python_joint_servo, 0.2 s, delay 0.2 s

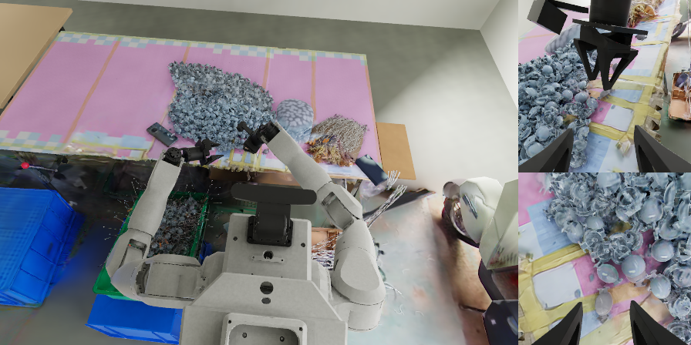R joints -51 -13 56 68 -12 -54 41, 713 121 51, 24 50 -83, 91 -42 1, 40. L joints 11 39 -10 -94 12 5 55, 632 234 106, 49 -80 -34, -86 -39 -32, 51. Camera -165 14 1214, 54 3 -84, 9 -100 2
right.servo_j([-0.895, -0.221, 0.972, 1.193, -0.212, -0.935, 0.711])
right.gripper.move(0.040)
left.servo_j([0.198, 0.677, -0.167, -1.638, 0.207, 0.086, 0.966])
left.gripper.move(0.051)

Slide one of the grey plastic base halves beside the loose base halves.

right.servo_j([-0.893, -0.213, 1.006, 1.156, -0.271, -0.908, 0.646])
right.gripper.move(0.041)
